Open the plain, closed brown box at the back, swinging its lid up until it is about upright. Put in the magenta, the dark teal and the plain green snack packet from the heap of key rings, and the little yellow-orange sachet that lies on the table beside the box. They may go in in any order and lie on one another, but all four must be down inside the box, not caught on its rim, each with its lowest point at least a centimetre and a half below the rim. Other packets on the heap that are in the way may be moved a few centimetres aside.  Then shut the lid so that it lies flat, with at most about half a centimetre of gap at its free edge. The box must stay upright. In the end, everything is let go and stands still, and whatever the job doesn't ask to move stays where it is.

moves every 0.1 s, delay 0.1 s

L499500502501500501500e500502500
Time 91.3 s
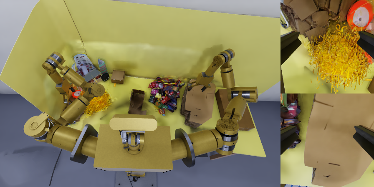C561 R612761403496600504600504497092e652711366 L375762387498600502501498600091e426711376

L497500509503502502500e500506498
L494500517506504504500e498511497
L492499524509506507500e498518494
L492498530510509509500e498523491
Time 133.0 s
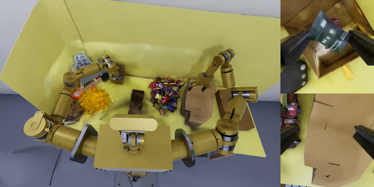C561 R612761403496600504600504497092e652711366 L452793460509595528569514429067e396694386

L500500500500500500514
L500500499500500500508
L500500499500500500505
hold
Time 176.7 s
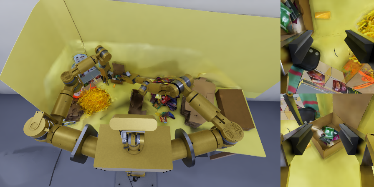C561 R461774451439557556571506571047e549674357 L436782439500600500469500405057e394692386

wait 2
R505501500499501499500e501497501
R520504499494504498500e505487502
R538505497489508496500e510474504
R556503491485512493500e515461503
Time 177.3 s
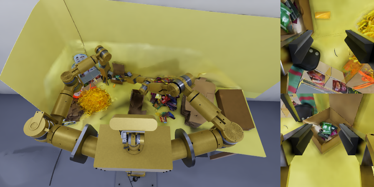C561 R467776449443562554574509567047e550670357 L436782439500600500469500405057e394692386

R566497479481515493500e520450499
R571488463478517493500e526442495
R575481446477517492500e531437489
R574473428477516492500e535435481
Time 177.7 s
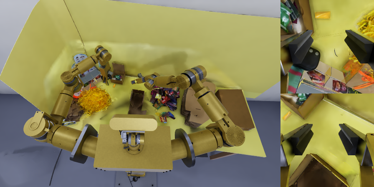C561 R497777434463583542589518542047e559650355 L436782439500600500469500405057e394692386

R570466414477516492500e538436473
R567461404479513491500e540440466
R563459401482511491500e540446461
R560460405485509491500e539454458
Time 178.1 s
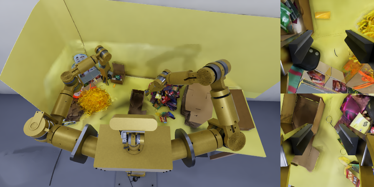C561 R527765393482597515598516514047e574625344 L436782439500600500469500405057e394692386

R556464415488505490500e536464460
R549471431491504491500e530473465
R537479449494502494500e523482472
R522487472497501496500e515490483
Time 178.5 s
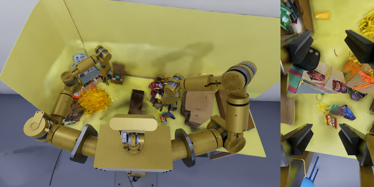C561 R549753357497600498600503504047e587611329 L436782439500600500469500405057e394692386

R507494491e506496493
R500499498
hold
hold
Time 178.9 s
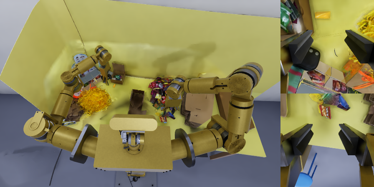C561 R553750352499600496600501502047e589609325 L436782439500600500469500405057e394692386

hold
R500505499 L504502496
R501511497 L507504493
R501513496500499500494e503504513 L508505492499500501500
R501513496500499500494e505505516 L509505491
R500513494499499501491 L510505491
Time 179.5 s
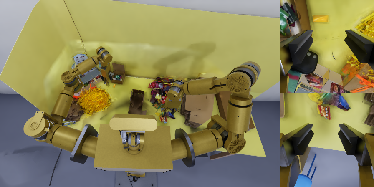C561 R553755351499600496600501503044e589610327 L438784436500600499470499405057e394693386

R501513496499499500495 L509505491
R501513497500499499494 L507507492
R501514496e498506512 L506509493
R502514496500499500494e500506514 L504512496
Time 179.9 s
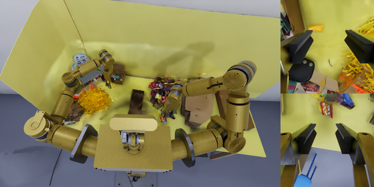C561 R553760350499600496600501504035e588612331 L442786432499600499470499405057e395695386

R500514494499498501495 L501513498
R501513496500499500493 L500514499
R502513496 L500514499
R501513496499500499494 L499514499
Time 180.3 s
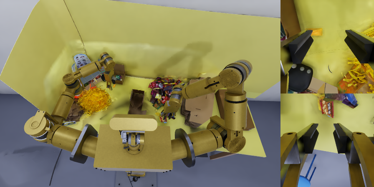C561 R552765348497600496600503505027e586614334 L443791431500600499470499405057e395698386

R501513496 L499514499
R501514496500499500494 L500512499
R502514496 L500510500
R502513496500499500494 L500508500
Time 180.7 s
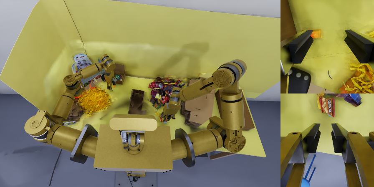C561 R552771347498600496600503506019e581617336 L443797431500600499470499405057e395701385

R501513496 L500507499
R501513496500499499494 L499504498500500500495
R502514496 L499502497500500500495
R501514496500499500495e490509506 L499501497500500500489
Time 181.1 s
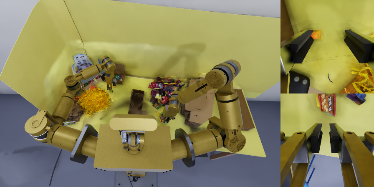C561 R552777346498600496600503507012e576619337 L443799431500600499469499405054e395702385

R501513496e491509506 L499500497500500500491
R502513496 L498500497500500500489
R502514497 L498500496500500500490
R502514498 L498500496500500500489
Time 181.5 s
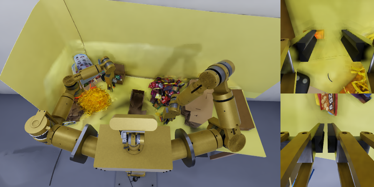C561 R552782345497600496600503507005e572623339 L443798431500600501469501405043e393702385

R502514498 L498500496499500500489
R501514499 L498500496499500500489
R501514499 L499501496500500500489
R501514499 L499500497500500500491
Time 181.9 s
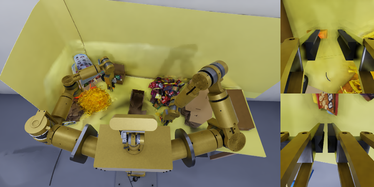C561 R552788344498600496600503508005e566627340 L442798430500600500470500405029e392702385

R501513500 L499500498500500501495
R501512502 L499498498
R500510504 L500498499
R500506506 L500499500
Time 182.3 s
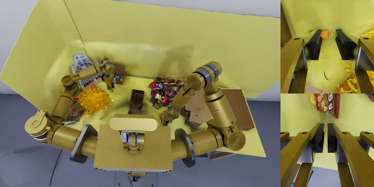C561 R552793345498600496600503508005e563631342 L442797429499600500470500405024e391702385

R499502508 L500498500
R498500509 L500495500
R499500510 L500492500
R499500509 L500490503500500499511
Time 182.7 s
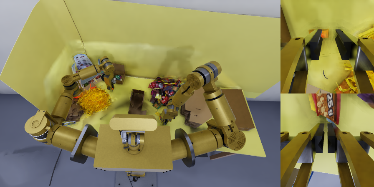C561 R552794349498600496600502508005e564633345 L441796429499600500470499405024e391701385

R498500508 L501489504500500499511
R499500506 L501492503500500500508
R499500505 L501492503500500500514
R499500506 L501491503500500500513
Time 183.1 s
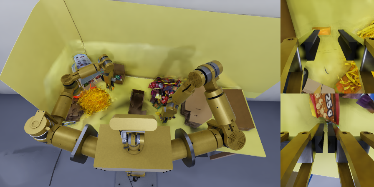C561 R552794352498600496600502507005e565633347 L441793430499600499470499405035e391699386

R499501506 L502492503500500500509
R499501503 L501495502
R499500503 L501495502500500500514
R499500505 L501494502500500500513
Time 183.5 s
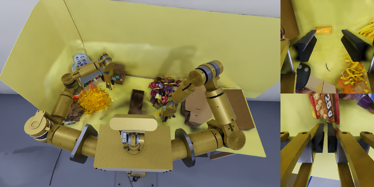C561 R552794354498600496600502507005e567634348 L442790431499600499470499405047e393697386

R499500505 L501494502500500500509
R499500504 L501495502
R500500502 L501496502
R500500503 L501498501
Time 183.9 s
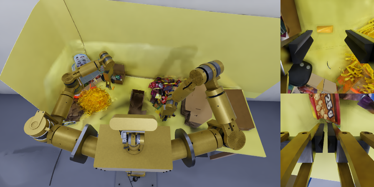C561 R552794356498600496600502507005e568634350 L442788431499600499470499405057e394696386

R499500504
R499500504
R499500503
R499500503
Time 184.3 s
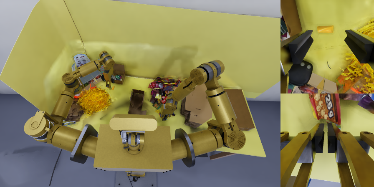C561 R552794357498600496600502507005e569634351 L442788431499600499470499405057e394696386

R500500502
hold
R500499499
R500499498
R500499498
R500499498
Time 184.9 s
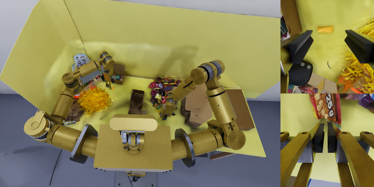C561 R552794357498600496600502507005e569634351 L442788431499600499470499405057e394696386

R500498498
R500498498
R500499498
R500499498
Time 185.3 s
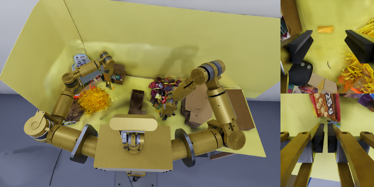C561 R552793357498600496600502508005e569634350 L442788431499600499470499405057e394696386

R500499498
R500499498
hold
hold
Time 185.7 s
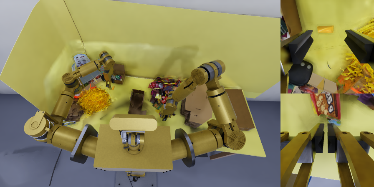C561 R552793356498600496600502508005e569633350 L442788431499600499470499405057e394696386

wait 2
R504502503500499499500 L501505502
R507505505 L503511503501499500500
R504504506 L503513502
R501501507 L501514502
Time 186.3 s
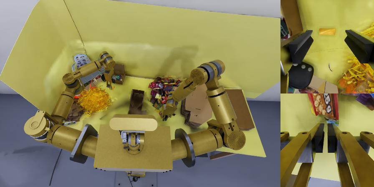C561 R553794356499600496600502508005e569634350 L443790432500600500471500404057e395697386

R499500508 L501514501
R499501507 L501515499
R499501507 L500513499
R499500507 L499510499
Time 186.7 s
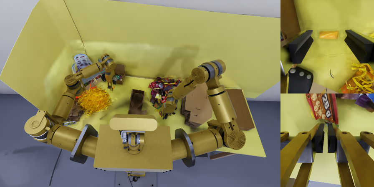C561 R553794360499600496600501508005e571635352 L444795433500600500471500404057e397700385

R499498504 L499508500
R499497500 L500507500
R500494496 L500504499500500500494
R501492492 L500502499500500500494
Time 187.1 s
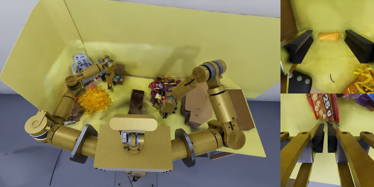C561 R553793361499600496600501508005e572634353 L444798433500600500471500404056e397701385

R502490493500500500506 L500501500500500500489
R502489495500500500506 L500500500500500500489
R501488497500500500516 L500500500500500500489
R501487498500500500513 L500500500500500500489
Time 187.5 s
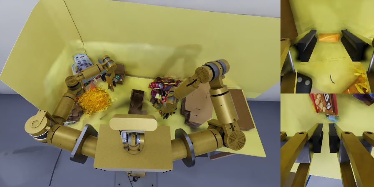C561 R554789358499600496600501509012e573631350 L444799433500600500470500404042e397702385

R500487499500500501519 L500500500500500500489
R500487499500500501513 L500500500500500500489
R501487498500500500519 L499500499500500500489
R501487498500500500513 L499499500500500500494
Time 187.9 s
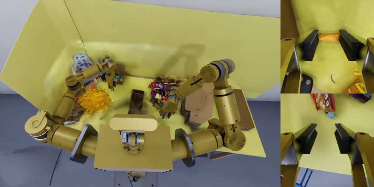C561 R554784357499600495600501508035e577627348 L444798433500600500470500405036e397702385

R501487498500500500519 L500498500500500500494
R501487498500500500513 L500498500500500500494
R501487498500500501519 L500498500500500500504
R500487498500500501513 L500498500
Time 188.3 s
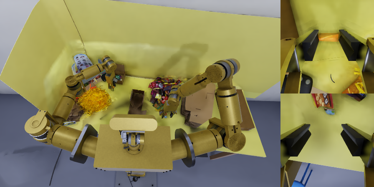C561 R555778356499600495600501508058e581623346 L444798433500600500470500405036e397701385

R500487499500500500520 L500495500
R501487499500500500513 L500492500
R501487498501500500519e505491489 L500488501
R500487498501500500513e504491488 L500486501
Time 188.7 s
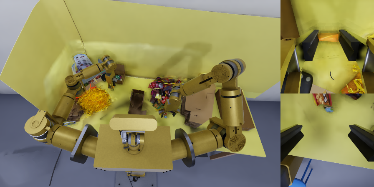C561 R555773355499600495600501508081e585620344 L444796432499600500470500405036e397700385

R500493500500500501508 L501486501
R499498501 L500488501
L500491501
L500492500
